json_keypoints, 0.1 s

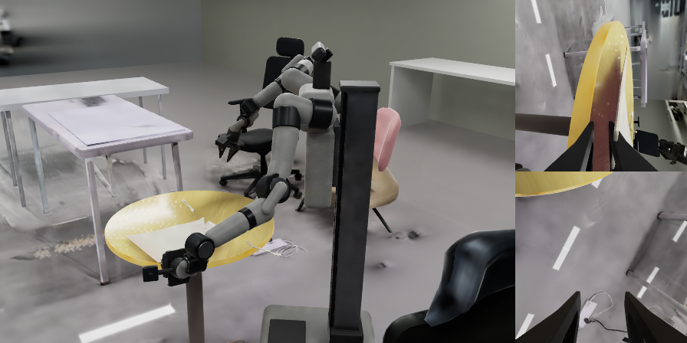R 418 -341 120, 35 0 -94, 88 -35 33, 36. L 493 389 25, 67 -70 -26, 8 -28 96, 12. Base. Camera 85 1714 815, 9 -94 -34, -100 -9 0
{"right": {"points": [376.3, -341.1, 232.0, 394.0, -331.3, 110.4, 442.9, -350.7, 128.8]}, "left": {"points": [412.8, 472.9, 56.4, 494.3, 384.9, 39.8, 491.6, 393.9, 9.4]}, "base": [0.0, 0.0, 0.000]}

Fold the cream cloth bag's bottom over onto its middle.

{"right": {"points": [376.3, -341.3, 232.2, 393.7, -331.5, 110.5, 443.3, -351.1, 129.2]}, "left": {"points": [404.8, 466.6, 65.1, 484.6, 377.8, 46.7, 485.2, 388.0, 21.0]}}
